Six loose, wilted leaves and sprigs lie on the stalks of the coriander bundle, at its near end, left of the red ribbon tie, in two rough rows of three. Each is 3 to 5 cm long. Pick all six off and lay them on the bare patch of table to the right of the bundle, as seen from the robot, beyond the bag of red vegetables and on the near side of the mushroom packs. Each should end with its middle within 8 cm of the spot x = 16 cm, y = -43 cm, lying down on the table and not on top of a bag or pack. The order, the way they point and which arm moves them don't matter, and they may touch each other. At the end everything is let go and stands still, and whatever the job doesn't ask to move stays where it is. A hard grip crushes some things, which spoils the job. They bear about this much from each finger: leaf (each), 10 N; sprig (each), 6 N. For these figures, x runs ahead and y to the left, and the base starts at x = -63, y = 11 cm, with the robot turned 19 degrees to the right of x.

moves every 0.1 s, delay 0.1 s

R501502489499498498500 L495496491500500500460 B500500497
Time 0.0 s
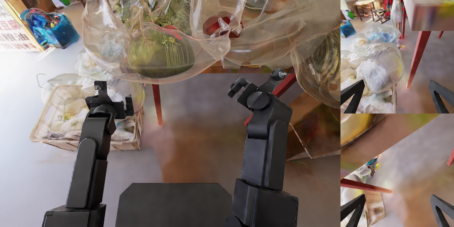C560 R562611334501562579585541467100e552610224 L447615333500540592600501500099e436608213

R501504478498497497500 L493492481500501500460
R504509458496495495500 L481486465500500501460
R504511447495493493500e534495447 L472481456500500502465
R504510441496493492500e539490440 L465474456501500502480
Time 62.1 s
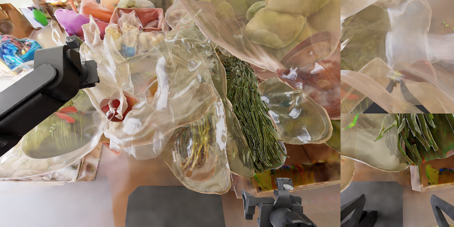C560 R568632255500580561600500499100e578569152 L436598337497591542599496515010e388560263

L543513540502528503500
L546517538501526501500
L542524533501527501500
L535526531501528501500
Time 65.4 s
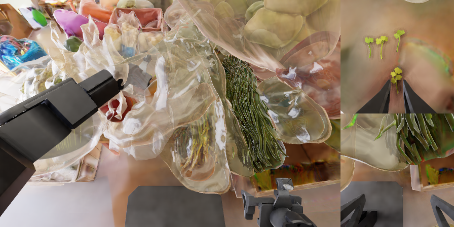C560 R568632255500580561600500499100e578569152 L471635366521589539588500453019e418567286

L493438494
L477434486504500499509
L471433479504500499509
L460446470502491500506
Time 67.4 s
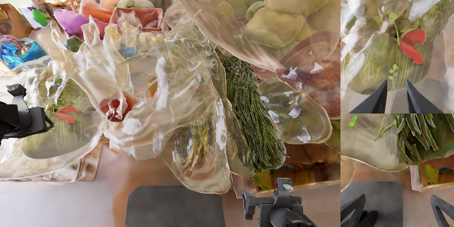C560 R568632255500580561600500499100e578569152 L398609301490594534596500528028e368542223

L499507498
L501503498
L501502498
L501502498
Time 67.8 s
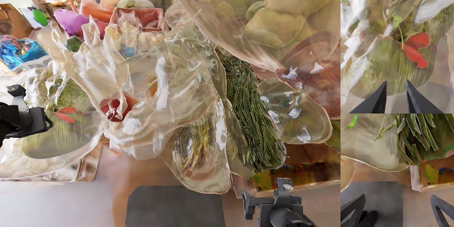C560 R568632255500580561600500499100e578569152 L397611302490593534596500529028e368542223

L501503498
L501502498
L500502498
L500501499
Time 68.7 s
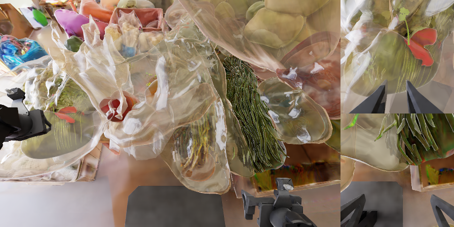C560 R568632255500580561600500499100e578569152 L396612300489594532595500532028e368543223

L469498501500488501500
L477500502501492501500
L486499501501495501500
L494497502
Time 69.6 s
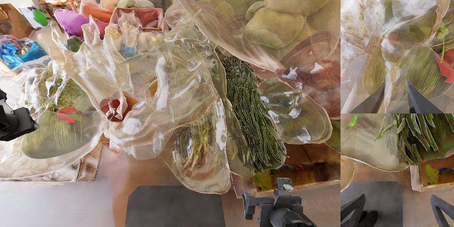C560 R568632255500580561600500499100e578569152 L384613300483594530588501547028e368542221

L499498501
hold
L499498500
hold
hold
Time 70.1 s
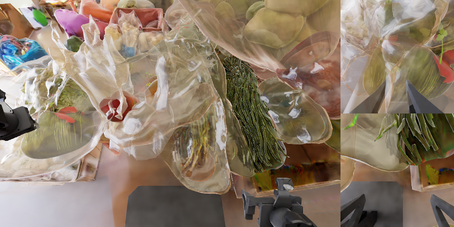C560 R568632255500580561600500499100e578569152 L384612301483594530588500548028e368542221

hold
L499501500500502500500
L498504500500504500500
L496507499
L496508499
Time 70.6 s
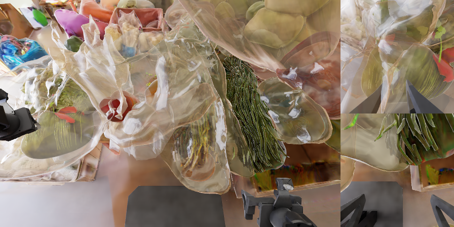C560 R568632255500580561600500499100e578569152 L384613301485594531589500545028e368542220

L498508500
L500508500
L502506500
L502504500
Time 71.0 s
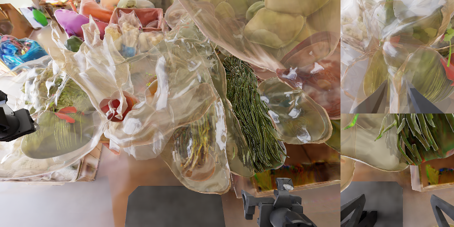C560 R568632255500580561600500499100e578569152 L382615301484594531589500546028e368543220

L502502501500500500481
L502502500500500500481
L502501501500500500491
L502501501
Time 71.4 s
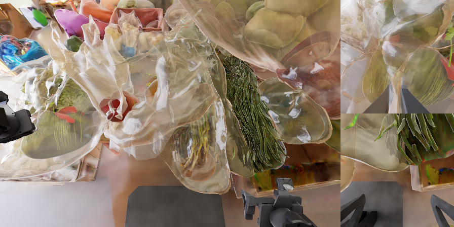C560 R568632255500580561600500499100e578569152 L383616301484594531589500546010e369543220

L502501501
hold
L501495501
L501491501
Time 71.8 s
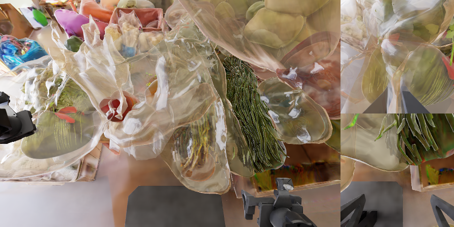C560 R568632255500580561600500499100e578569152 L383616300484594531589500546010e369543220

L501480502
L500470502
L501462503
L500458504502502501500
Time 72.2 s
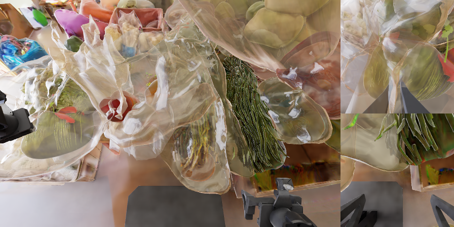C560 R568632255500580561600500499100e578569152 L383612300485594529588500547010e368541220

L502474501
L502487500
L502495498
L502495498
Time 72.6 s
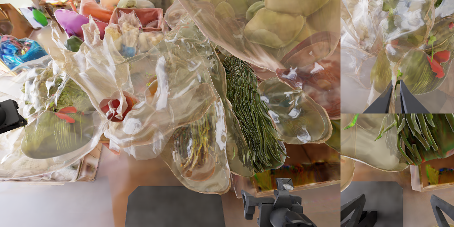C560 R568632255500580561600500499100e578570152 L383604301485594530588499547010e367536220

L502494499
L502494499
L500495500
L500497500
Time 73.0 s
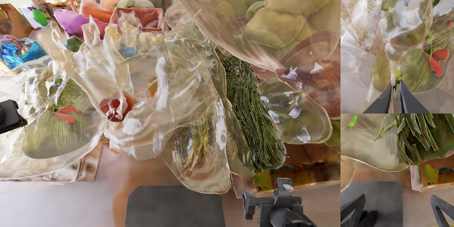C560 R568632255500580561600500499100e578570152 L383604301485594531589499546010e366535220

hold
hold
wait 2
L508498506500503501500
L518496513501505501500
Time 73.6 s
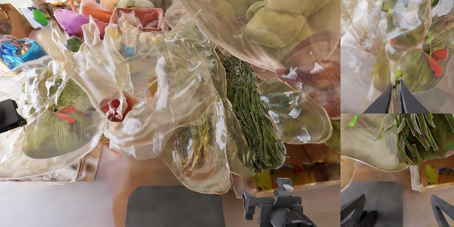C560 R568632255500580561600500499100e578570152 L384603300484594530589500545010e366535221

L535492528503509499500
L547490537504512498500
L559494542504514497500
L563493544503515497500
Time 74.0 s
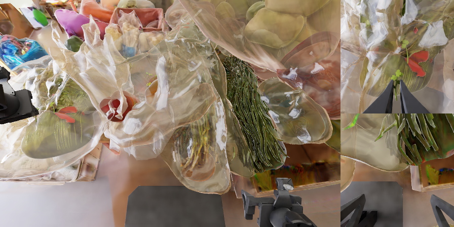C560 R568632255500580561600500499100e578570152 L395600310486593533594502534010e369541230

L564494546503515497500
L560495548504515498500
L556501548503515499500
L554502550503515500500
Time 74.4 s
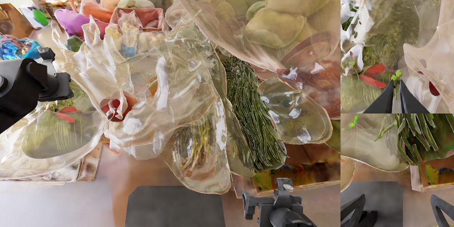C560 R568632255500580561600500499100e578570152 L419598326497592538599499512010e376552248

L553505551503517499500
L552506552503519499500
L548510551502519500500
L548511552503519501500
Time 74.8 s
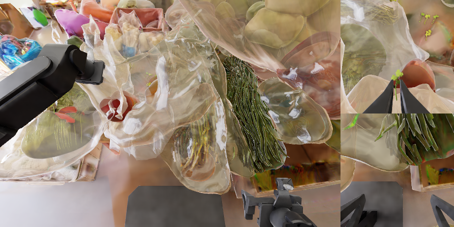C560 R568632255500580561600500499100e578570152 L438600341507591542599498487010e386558263

L545519550503521501500
L541524547503523501500
L530540542500510501500
L523551539
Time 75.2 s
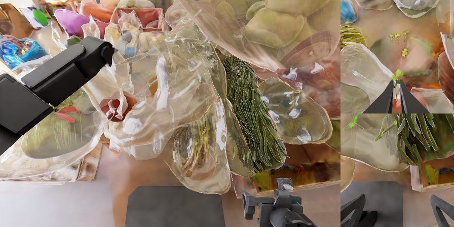C560 R568632255500580561600500499100e578570152 L460608361524588542588499452010e400560279

L517558526498499502500
L509557518498499502500
L497543512498498503500
L495533507497498503500
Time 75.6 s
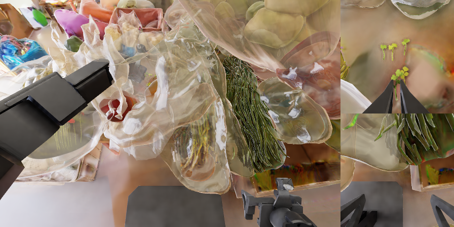C560 R568632255500580561600500499100e578570152 L467626369525587542587498451010e413564286

L499518505
L502510503e510504502
L504503503e507503501
L507500503
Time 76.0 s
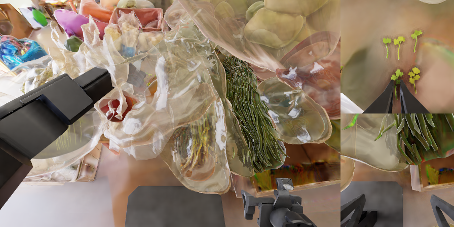C560 R568632255500580561600500499100e578570152 L465635371522589541588501452010e418565288

L505502501
L504502501
L504502501
L504501501
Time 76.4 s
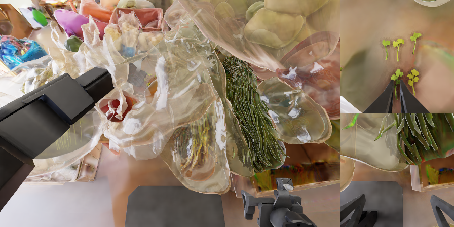C560 R568632255500580561600500499100e578570152 L465635371522589541588500452010e418566288

hold
hold
hold
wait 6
L500499500500500500510
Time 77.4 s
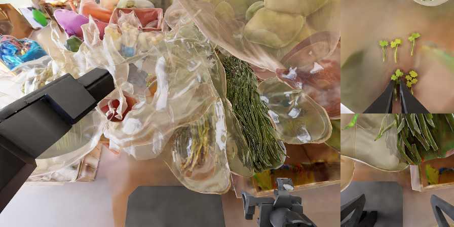C560 R568632255500580561600500499100e578570152 L466636371522589540588500452010e419566288

L500499500500500500510
L500498500501500500506
hold
L501498500
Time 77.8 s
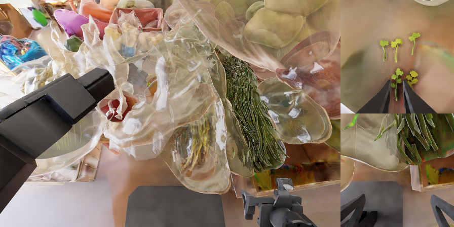C560 R568632255500580561600500499100e578570152 L466636371522589540588500452019e419566288

hold
L500486498
L500473497
L499450493
L489437490
L478435480503497499509
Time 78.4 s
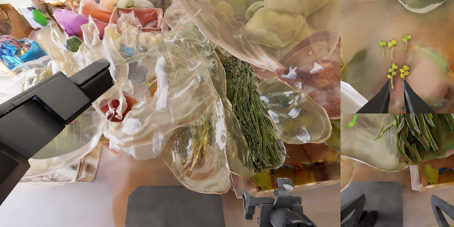C560 R568632255500580561600500499100e578570152 L466625368521590538588500452019e414564286

L473440470502495499509
L465456459501487498505
L457474452499478499500e465507456
L456483445497480499500e466506453
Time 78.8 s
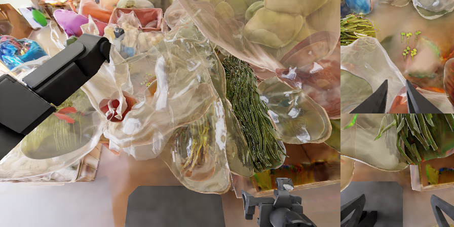C560 R568632255500580561600500499100e578570152 L451605357513590542596500471027e398561275

L457481447498482498500
L447479452499479500500
L444482454499477501500
L441490459498480501500
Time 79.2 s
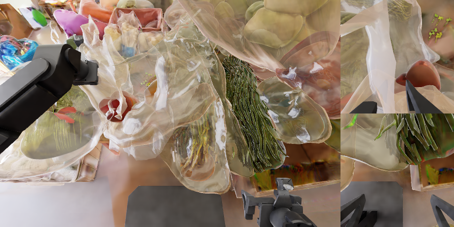C560 R568632255500580561600500499100e578570152 L430599338500592539600498506027e385560258

L437494464498483501500e469470460
L433499471497479501500e474470466
L431500477497478503500
L450512484497484500500
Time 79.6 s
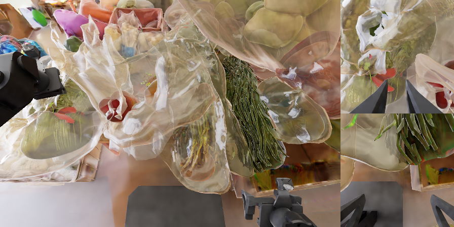C560 R568632255500580561600500499100e578570152 L405597325489593535594499534027e375552245

L459525486497489501500
L473529490497493501500
L485529493497496500500
L494517496
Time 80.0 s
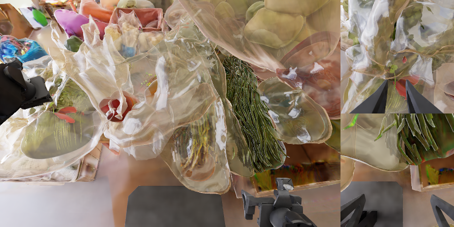C560 R568632255500580561600500499100e578570152 L393604322484593532589500546027e373552239

L499510496
L500504497
L499504498
L499504498
L499504497
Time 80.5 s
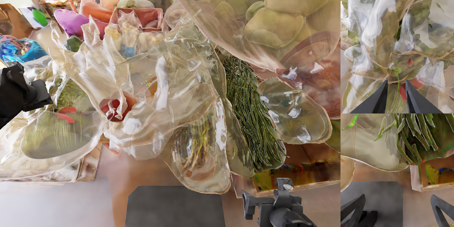C560 R568632255500580561600500499100e578570152 L391607322483594531588500547027e374553238

L500503498
L501502498
hold
hold
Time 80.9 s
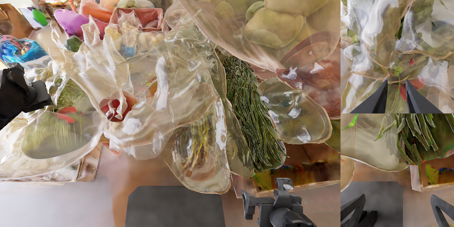C560 R568632255500580561600500499100e578570152 L391608321484594530588500547027e374553238

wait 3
L501502500
L503505501500499501500
L502508500
L501508501
L499509499
L499509498
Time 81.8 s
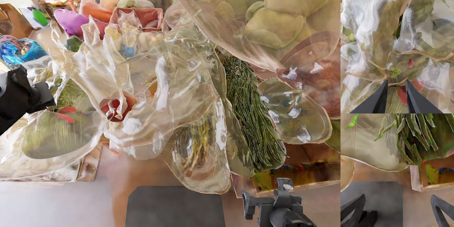C560 R568632255500580561600500499100e578570152 L391610322483594531587500549027e375555238

L500506499
L500503499
L500502499500500500482
L500501499500500500482
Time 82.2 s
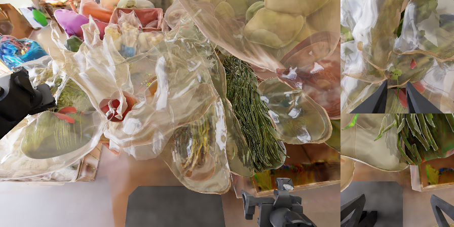C560 R568632255500580561600500499100e578570152 L391612321483594531587500549023e375556238

L500501499499500500491
hold
L499499501
L500499502
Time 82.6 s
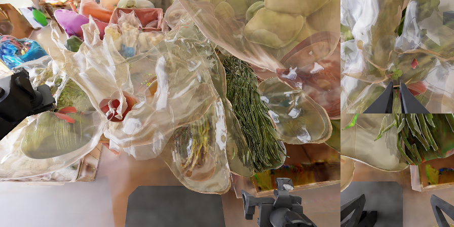C560 R568632255500580561600500499100e578570152 L391613321483594530587500549010e375556238

L500495501
L500491501
L500481501
L500470501
L500460504503502502500
L498456506504502502500
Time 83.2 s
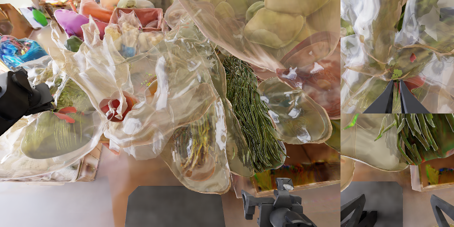C560 R568632255500580561600500499100e578570152 L392609320485595527587500550010e375554238

L499469505503502502500
L500483504503502502500
L500491502
L500491502
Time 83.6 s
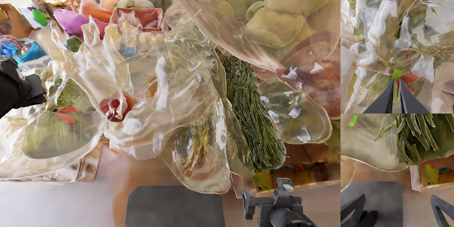C560 R568632255500580561600500499100e578570152 L392602321484594529587500549010e373550239

L500491501
L500491502
L498492502
L498494502
L500497501
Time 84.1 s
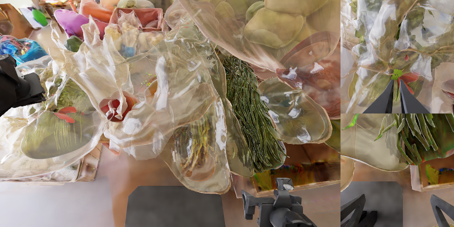C560 R568632255500580561600500499100e578570152 L392600321484594530588500548010e373549239

L500498501
hold
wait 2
L512498503500504500500
L525497507501508500500
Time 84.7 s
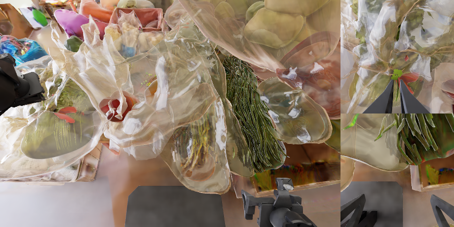C560 R568632255500580561600500499100e578570152 L392600321483594530588500548010e373549240

L546496515502514499500
L562498520502518498500
L575501528502521497500
L574503532502521497500e524514544
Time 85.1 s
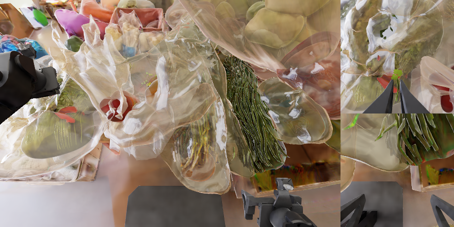C560 R568632255500580561600500499100e578570152 L408597327488593536595501530010e376551247

L568505540503523497500e525511544
L561509543502525499500
L552516547501524499500
L550519551501524499500
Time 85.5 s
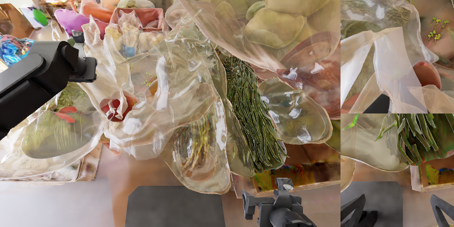C560 R568632255500580561600500499100e578570152 L436598343504590543600499491010e385555264

L540523551502524500500
L536528548501526500500
L526544543498514500500
L522556542
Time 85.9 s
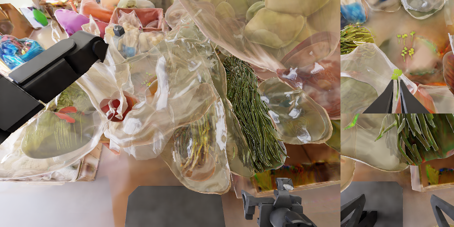C560 R568632255500580561600500499100e578570152 L453603360522588543588501453010e396556277

L517567527496498501500
L510570516496498501500
L497556508496497502500
L493544502496496502500
